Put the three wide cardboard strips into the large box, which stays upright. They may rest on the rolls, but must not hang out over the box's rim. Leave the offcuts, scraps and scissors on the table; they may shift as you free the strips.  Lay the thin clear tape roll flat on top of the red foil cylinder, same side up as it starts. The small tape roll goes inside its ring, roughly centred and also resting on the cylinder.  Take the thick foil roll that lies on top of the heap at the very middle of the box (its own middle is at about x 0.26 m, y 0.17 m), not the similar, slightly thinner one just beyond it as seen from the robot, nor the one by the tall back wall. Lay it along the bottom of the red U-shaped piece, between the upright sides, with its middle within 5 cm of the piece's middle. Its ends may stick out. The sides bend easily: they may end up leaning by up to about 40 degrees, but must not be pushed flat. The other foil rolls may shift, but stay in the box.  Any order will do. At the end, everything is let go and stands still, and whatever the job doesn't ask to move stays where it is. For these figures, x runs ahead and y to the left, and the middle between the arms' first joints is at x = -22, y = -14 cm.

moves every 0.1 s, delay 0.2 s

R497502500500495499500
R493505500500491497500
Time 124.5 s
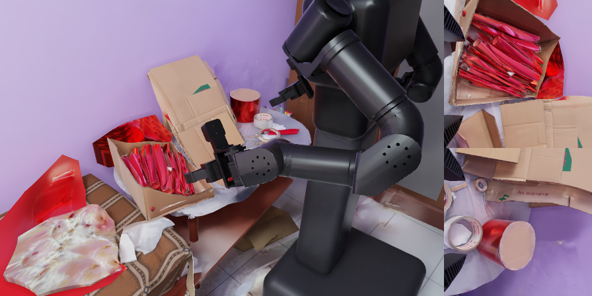C533 R552663590432560542554501584094e661614518 L483662466454559567582500557095e586596393

R489508503501484494490
R484510502501479493490e507499566
R482512504502476492483e503495575
R482514503502473491486
R481514503501473491483
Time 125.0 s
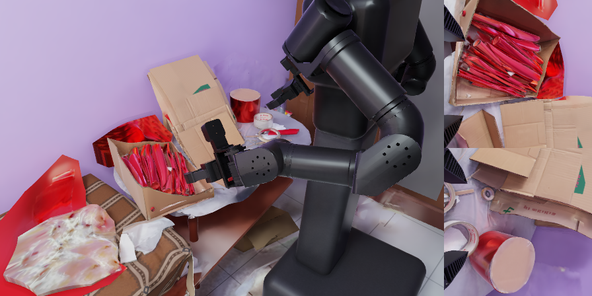C533 R546667590428567521525497597084e661613538 L483662466454559567582500557095e586596393

R481513504502473491488
R480513504502473492484
R481514504502474492489
R482515504502474491484
R482514504502474491489
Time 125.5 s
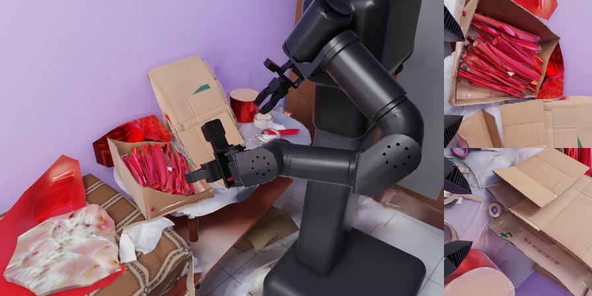C533 R536675590438577487475496597062e651608568 L483662466454559567582500557095e586596393

R484511505502479493487
R487510505502483494492
R491507502501488496493
R493504502500492497500
R497503501500496498500
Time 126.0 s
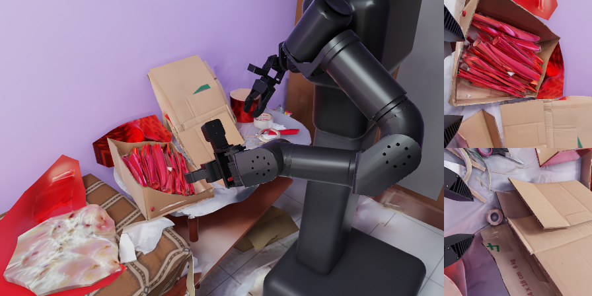C533 R529680591455584469442499581047e635604581 L483662466454559567582500557095e586596393

R498501500
hold
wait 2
R500501498499504500500
R500501497497509500500
R500502494494518501493
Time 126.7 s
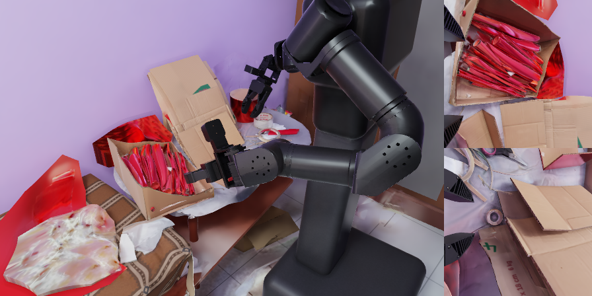C533 R529681591457585469441500581045e633605581 L483662466454559567582500557095e586596393

R501502493493524501493
R503503490492526500490
R501502491492528500493
R501502491491529500491
R502503490491528501494
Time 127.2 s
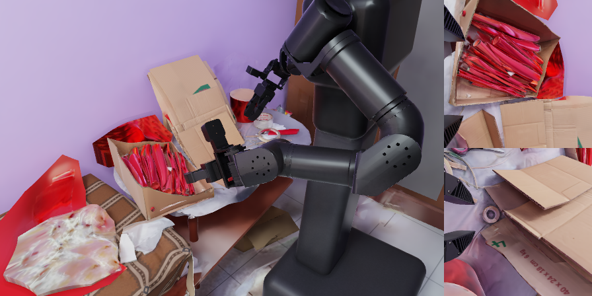C533 R529683588446582480479510597036e636612570 L483662466454559567582500557095e586596393

R503503492491528501491
R503503492491529500494
R502502493491529500491
R502502491491528501494
R503503494492524501493
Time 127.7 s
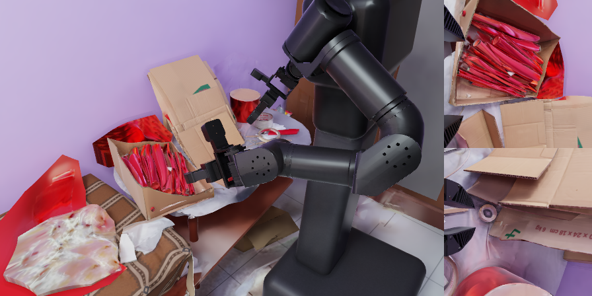C533 R530685584440580498530525592025e634622548 L483662466454559567582500557095e586596393

R504503495493521500495e491503465
R503502498496515500500e498501483
R503502498497509500500
R502501500499505500500
hold
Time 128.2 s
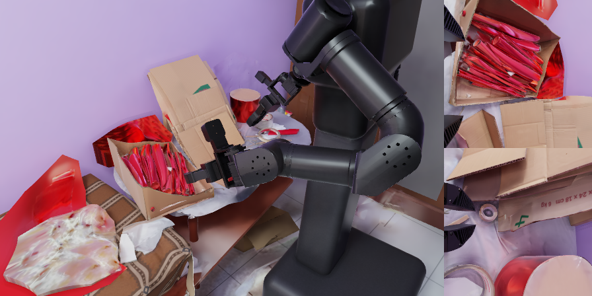C533 R531686582441580510557533575019e629625530 L483662466454559567582500557095e586596393

hold
hold
hold
R492505504
R484510508
R479513509
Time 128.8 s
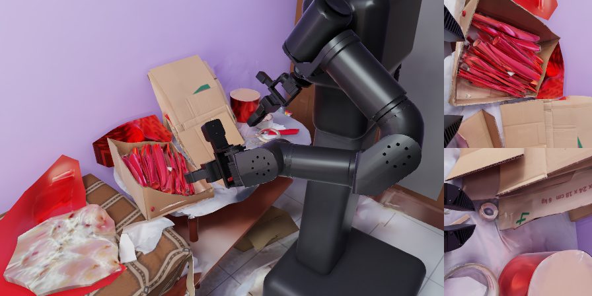C533 R530687583441580511559533574019e628625531 L483662466454559567582500557095e586596393

R478514509e488499525
R483512505e495498524
R491510505
R494508501
R494507501
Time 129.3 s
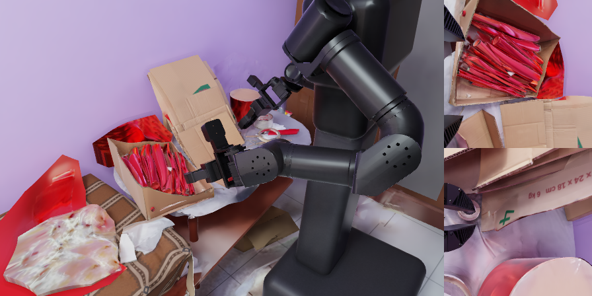C533 R522693586441580511559534574019e624624539 L483662466454559567582500557095e586596393

R495507501e502498516
R494507501e504497519
R501505504506499495500
R503501503511499491500
R505499503514499489500
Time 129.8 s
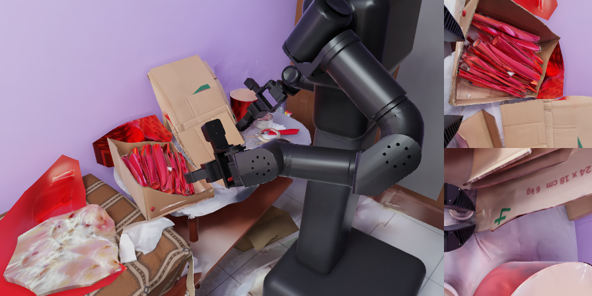C533 R520696588443581513560530574019e624624543 L483662466454559567582500557095e586596393

R505499504515499488500e498499508
R504499502512499490500e500498512
R503499503510498493500
R502500501505499496495
R501501500502500499495
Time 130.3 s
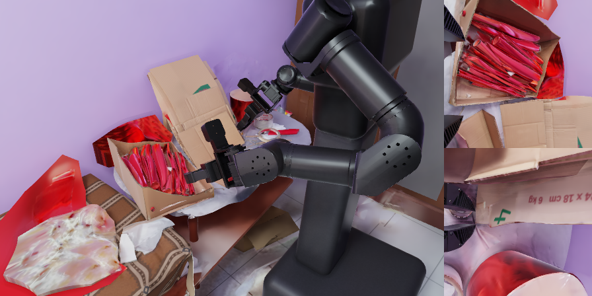C533 R522695590457585532562502578019e622623545 L483662466454559567582500557095e586596393

R500501500500500500492e503498510
R501501499500499499493e503498510
R501500502501499499494
R500500500501500500495
R500501500500500500495
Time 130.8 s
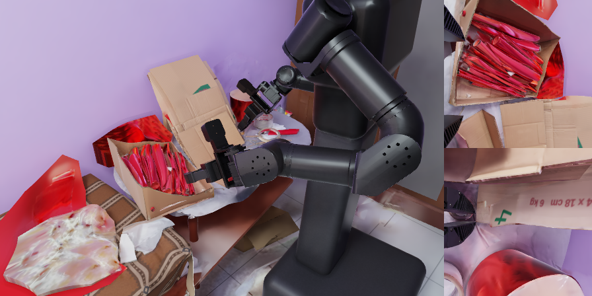C533 R522695590458585533562499579009e623623547 L483662466454559567582500557095e586596393

R501501500500500500495
R501500500500500499495
R500500500500500499506
hold
hold
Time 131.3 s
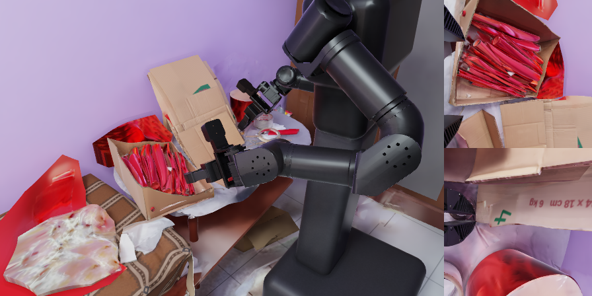C533 R522695590459585533562499578008e623623547 L483662466454559567582500557095e586596393

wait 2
R502488500
R505475502
R505455515
R505444525e501495520
R503436537e495492527
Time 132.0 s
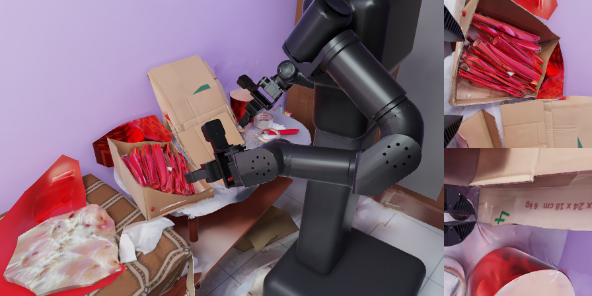C533 R524687590460586532561499579008e622622549 L483662466454559567582500557095e586596393

R504436543
R504450552
R504463561
R508483561e508476550
R507495556e516473549
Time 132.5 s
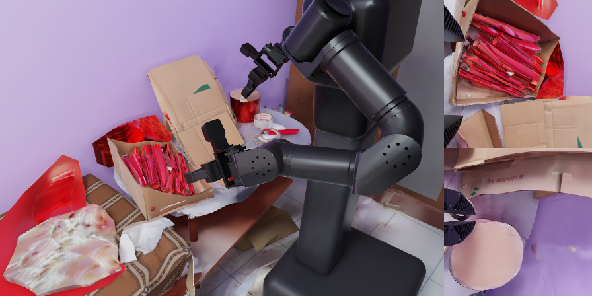C533 R527661612459585532561500579008e619617562 L483662466454559567582500557095e586596393

R508504541
R504502528
R501500513
R501499506e504496506
Re504497503
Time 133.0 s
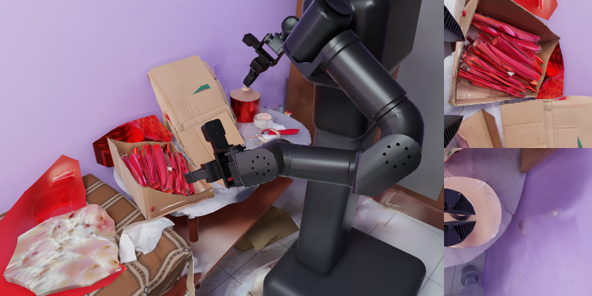C533 R530660630459585533562499579008e623609577 L483662466454559567582500557095e586596393

hold
R499498501
R499498501
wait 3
R500506501
R500512500
R502515499
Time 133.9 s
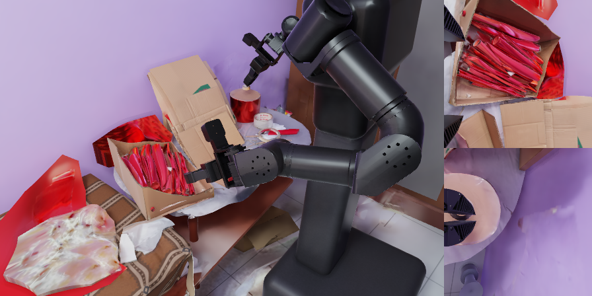C533 R529660630458584533562500578008e624608578 L483662466454559567582500557095e586596393

R502514498
R502512499e507497504
R502512499e507496505
R503509500500500499514
R501504499500500500506
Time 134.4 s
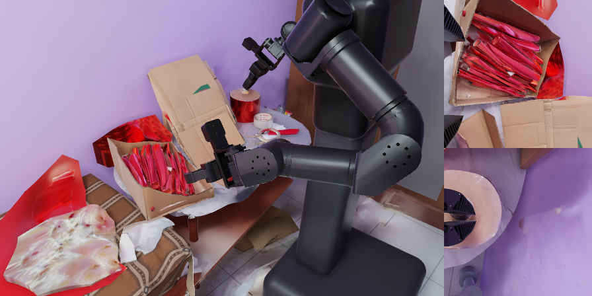C533 R529666630459585533562499578008e625607579 L483662466454559567582500557095e586596393

R501502499
R501502499
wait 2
R502490499
R502478498
R507473492
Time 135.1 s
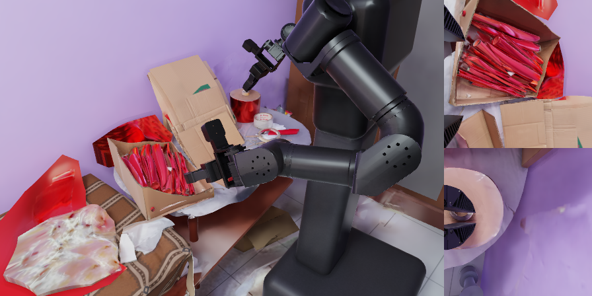C533 R530666629459585533562499578015e627608579 L483662466454559567582500557095e586596393

R511474484
R522487466e527507489
R529496453e540508482
R536508447499498498500
R536512445498497498500
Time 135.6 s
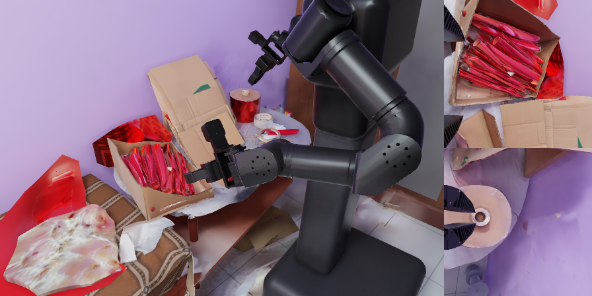C533 R538657617459585534562499578015e634609574 L483662466454559567582500557095e586596393

R536520449497496495500
R534527449495495493500e532496487
R533529450495494493504e530493490
R534531449495494492500
R529527455496495493505
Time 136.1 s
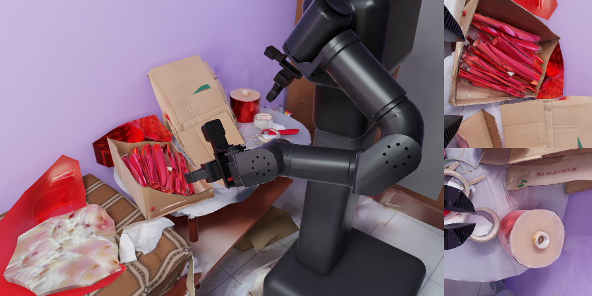C533 R555667591464590526556499583015e651611564 L483662466454559567582500557095e586596393

R524522463497496495500
R516515473497497497500
R512511480497498497500e508495500
R506505491e504496503
R503502496
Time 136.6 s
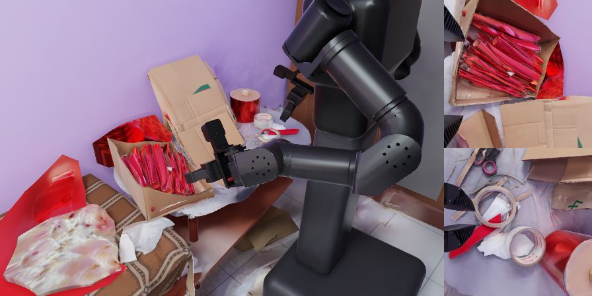C533 R566677574470594518551499586019e659610559 L483662466454559567582500557095e586596393

R500501500
R500500500
R494507506501500498500
R488513513502500496500
R481519520502500494500
R477523525502500493500
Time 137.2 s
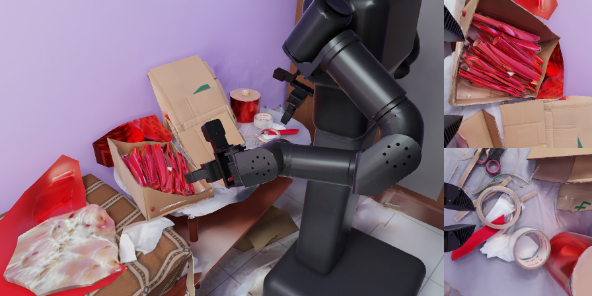C533 R564680576474595519551497586019e656611561 L483662466454559567582500557095e586596393

R481520521502500495500e467503516
R487516514501500496500e478499514
R495515508
R497513505
R499513501
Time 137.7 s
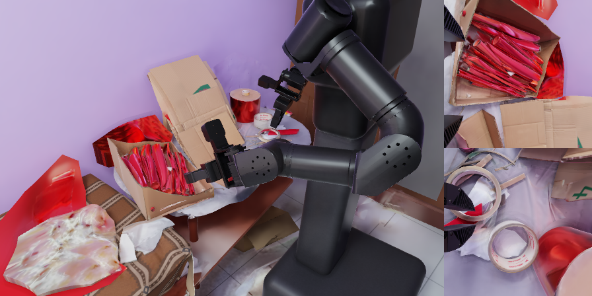C533 R557690585482596521550491586019e643613566 L483662466454559567582500557095e586596393

R499512502
R500508500500500500481
R500503500500500500481
R500501500500500500488
R500500501500500500490
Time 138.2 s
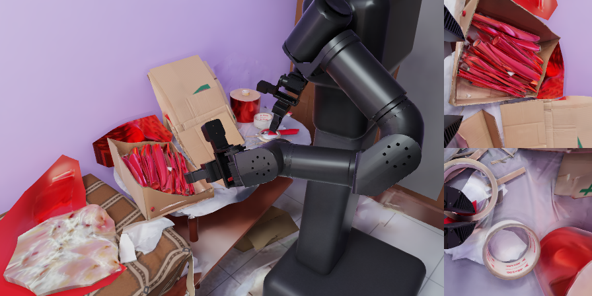C533 R557694585482596521550491586011e642613566 L483662466454559567582500557095e586596393

R500500501500500500490
R500500500500500500490
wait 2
R500490500
R500480500
R497464505
R496454508
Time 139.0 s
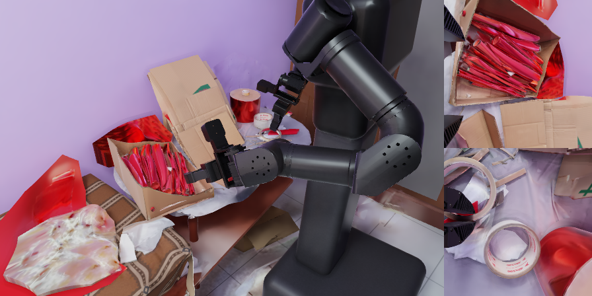C533 R557691585482596521550490586011e641612568 L483662466454559567582500557095e586596393

R484453529500500502490
R475458547499500503490e479474544
R473460560499501502490e475464551
R475462560499501501490
R472471559498500501490
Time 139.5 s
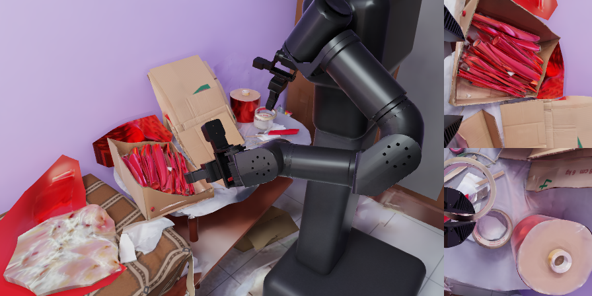C533 R550670600480596518550494586011e634605579 L483662466454559567582500557095e586596393

R471479562498500502490
R474490556e467464526
R476497548498501501490e471462523
R485501537
R489500525
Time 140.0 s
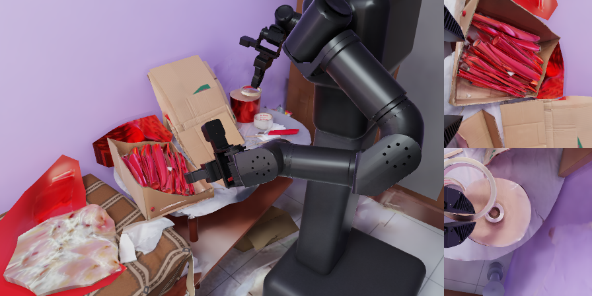C533 R537662629478596514550499587011e618591593 L483662466454559567582500557095e586596393

R494500510
R498499503e499493503
Re501496503
hold
hold
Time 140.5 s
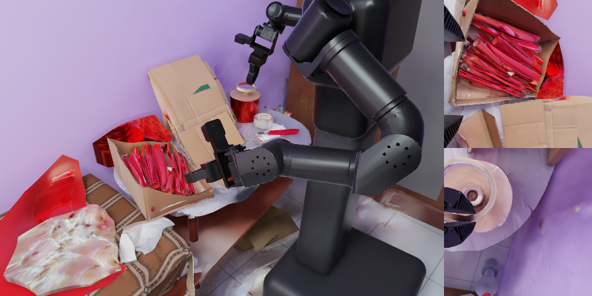C533 R534662635478597514550499586011e612584597 L483662466454559567582500557095e586596393

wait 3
R498506500
R498513500
R499515499
R500513499
R500511499e500497502
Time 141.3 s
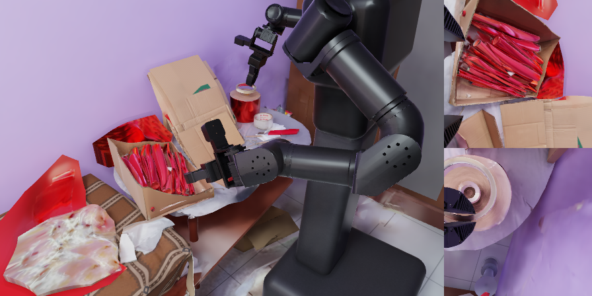C533 R534665636478596514550499586011e612584597 L483662466454559567582500557095e586596393

R500511498e500496502
R502506501500500500514
R501503500499500500508
R500501500499500500506
hold
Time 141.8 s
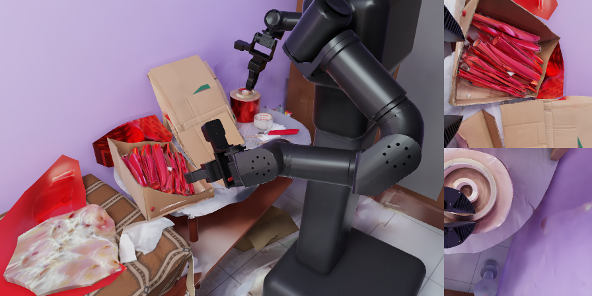C533 R534669635478597514550499586017e612583597 L483662466454559567582500557095e586596393

hold
hold
R500490499 L491501509495502498492
R500479499 L482502518491505495492
R506475491 L465497537486509494478e414529492
R514479482 L456498546480511492481e377533506
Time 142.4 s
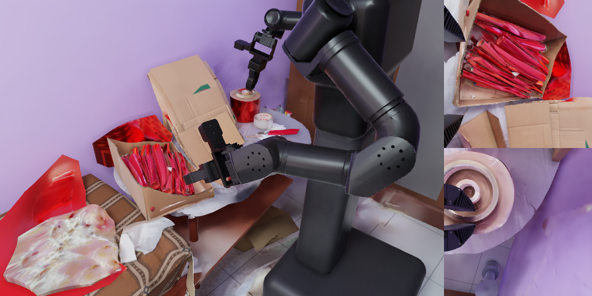C533 R534666634479597513550499587018e615583597 L480664468459566563584500554090e572600395

R527492465 L448494554478513491470
R533499455e552507498 L445495556477513490478
R537508450500495502500e557501497 L448495551479512492475e372484565
R539512450501490502500 L452495545480511492484e393467568
R537519447501484504500 L461494532485508495485e426467554
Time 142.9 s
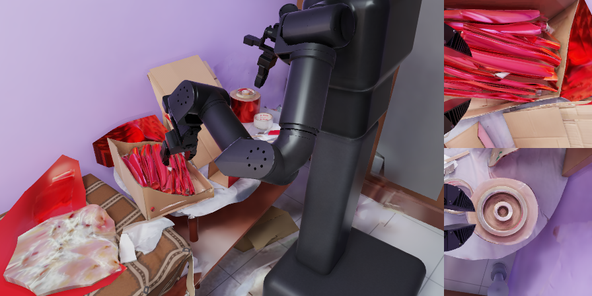C533 R546661618476596514549500587018e632584596 L460666490484591539593500537053e521607406

R534522449501479506500 L471495522489505497491e453472540
R536524449500478506506 L486498510495502499495
R537524448500478506506 L495499503
R538526447500479505507
R538526447500479505505
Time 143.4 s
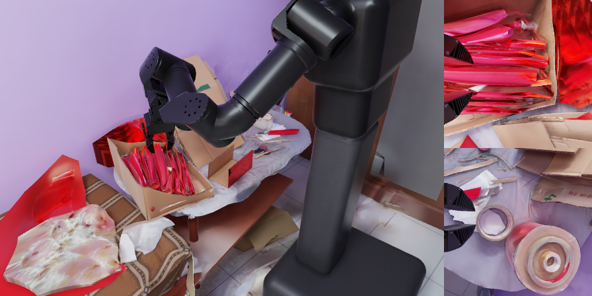C533 R562671593462592506516500599021e656578593 L449665500492596526596500529039e495597425

R533522455499482504505
R530519462499485503500
R520513474500490503500
R517511480499494501500
R508505491499497500500 Le496495499
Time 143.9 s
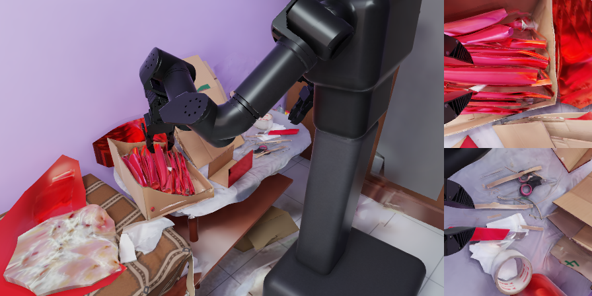C533 R576681573453588495486499599027e666571590 L449665500492596526596500529039e495597425

R504502497 Le496495499
L498499498
hold
L502500501
hold
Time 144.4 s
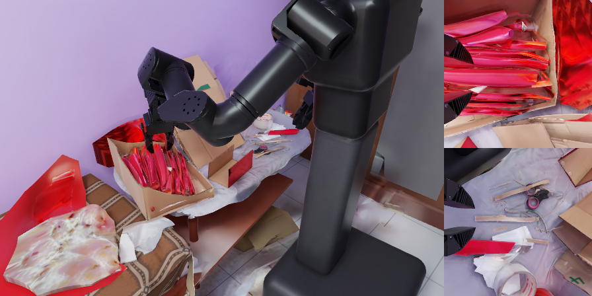C533 R577682570453588492484500599027e667570590 L449665500492596525596500529039e494596424

hold
hold
hold
hold
hold
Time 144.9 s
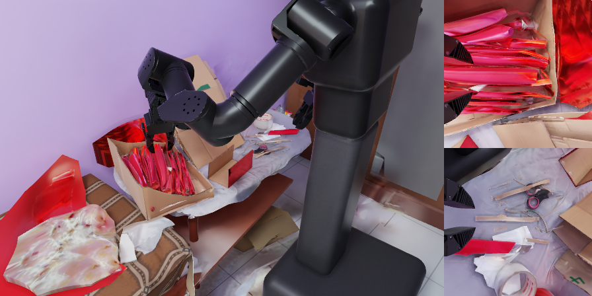C533 R578682571454588492484500599027e667570590 L449665500492596526596500529039e495596425

hold
L499513502
L498525505
L500531506
L500530506
L500525505
L500520504
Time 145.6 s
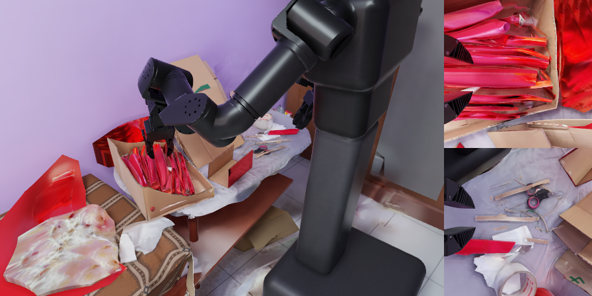C533 R578682571454588492484500599027e667570590 L448675503492596526596500529039e496599427

L499517503
L499516504
L500509503499499500494
L501504501499499500494
L502503499500500499488e497497499
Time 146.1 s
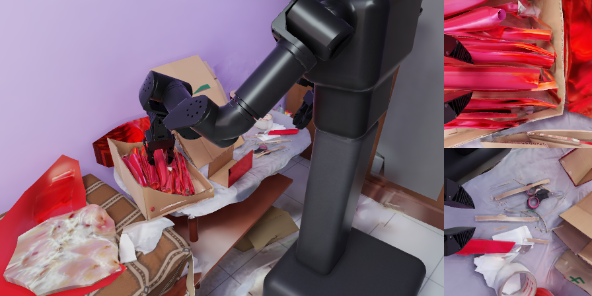C533 R578682571454588492484500599027e667570590 L447682505492596526595500530038e497601430

L501502499500500499488e497496498
L498500498499500500488
L500500500500500500488
L501500501500500500488
L501500501500500500494
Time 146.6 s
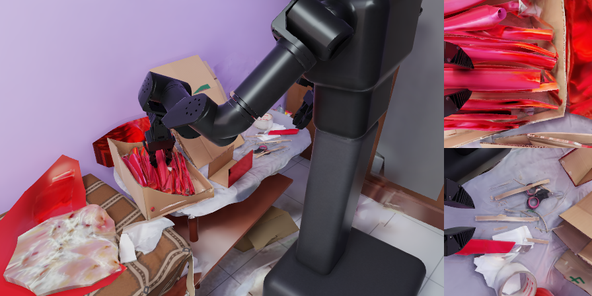C533 R578682571454588492484500599027e667570590 L447683504492597525595500530025e496600431

L501500501500500500494
L501500500500500500494
L500500500500500500504
hold
hold
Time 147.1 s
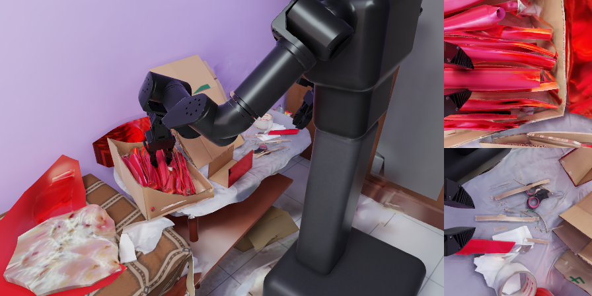C533 R578682571454588492484500599027e667570590 L448683505492597525595500530025e496600431

hold
hold
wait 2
L500494500
L500488500
L503481497
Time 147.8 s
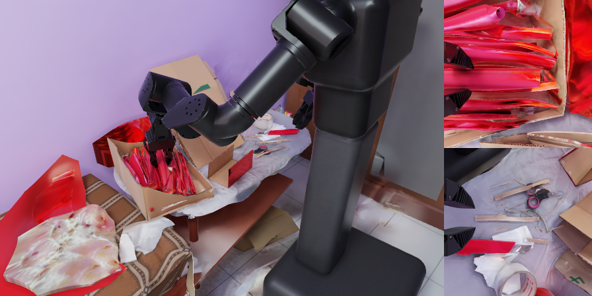C533 R578682571454588492484500599027e667570590 L448682504493597524595500530025e496600430

L505478493
L517471484501502500500
L528465479501504500500
L543472482500512501500
L558482488500519501500
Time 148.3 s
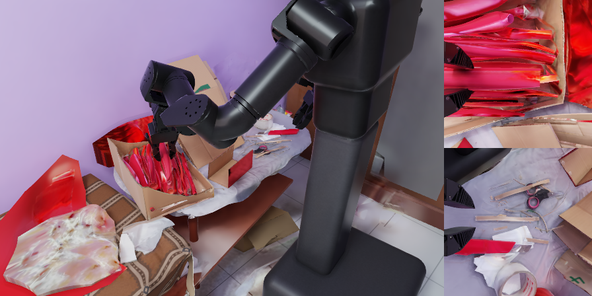C533 R578682571454588492484500599027e667570590 L455669498494597525596499528025e496597422

L568491493500523499500
L568494498500524499500e499480476
L565501512500526500500e490483496
L560504524500528501500
L554508536500528500500
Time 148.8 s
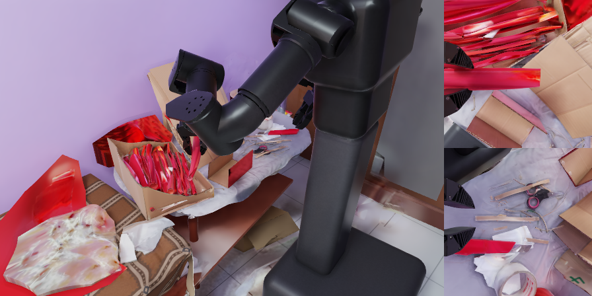C533 R578682571454588492484500599027e667570590 L485664496503597526599500489025e496591412

L549510543500528500500
L540510539500524500500
L533508532500520500500
L522506522500514501500
L516504516500509501500
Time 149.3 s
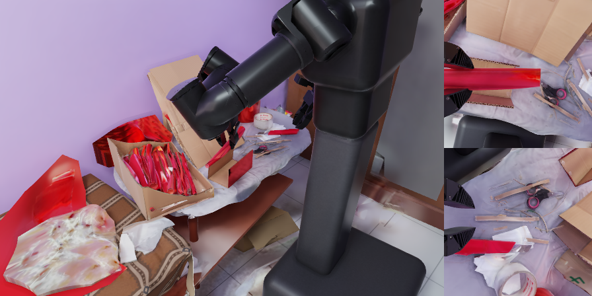C533 R578682571454588492484500599027e667570590 L509669514514597522585499447025e490590426

L507502508500504500500
L502500504
hold
hold
hold
